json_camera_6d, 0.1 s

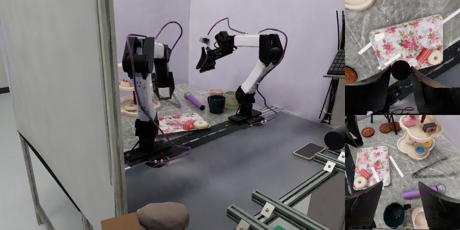R 143 -254 1576, -93 37 0, -15 -35 92, 87. L -36 -89 1390, 6 62 78, 99 -12 2, 45. Camera 583, 0 -93 -36
{"right": {"position": [0.143, -0.254, 1.576], "rotation": [-0.343, -0.858, -0.382, -0.145, -0.354, 0.924], "gripper": 0.087}, "left": {"position": [-0.036, -0.089, 1.390], "rotation": [-0.111, -0.776, 0.620, 0.992, -0.123, 0.023], "gripper": 0.045}}

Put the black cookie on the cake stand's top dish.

{"right": {"position": [0.143, -0.254, 1.576], "rotation": [-0.343, -0.858, -0.382, -0.146, -0.353, 0.924], "gripper": 0.087}, "left": {"position": [-0.088, -0.149, 1.409], "rotation": [-0.091, -0.827, 0.555, 0.995, -0.092, 0.026], "gripper": 0.039}}
